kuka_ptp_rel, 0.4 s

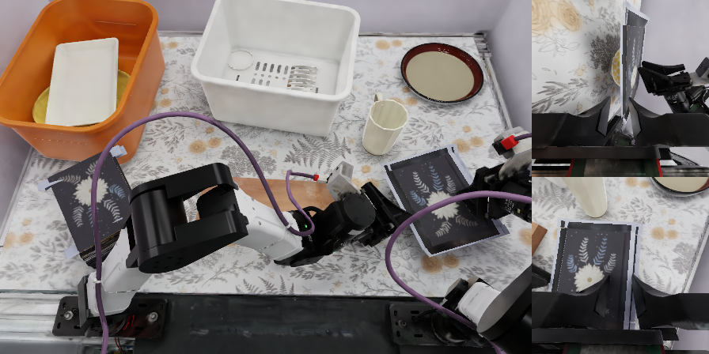R joints -42 66 28 -21 -49 -50, 246 -375 82, 76 34 -56, 40 -92 -1, 39. L joints -73 125 64 38 -15 -90, 186 -236 63, 53 -76 -38, 11 -38 92, 35. Camera -118 8 775, 48 2 -88, 3 -100 -1

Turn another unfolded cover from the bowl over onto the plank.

R: PTP_REL {A1 0.34, A2 -0.14, A3 -0.10, A4 -1.37, A5 -1.11, A6 -0.90}
R: GRIP(26.6)
L: GRIP(35.8)
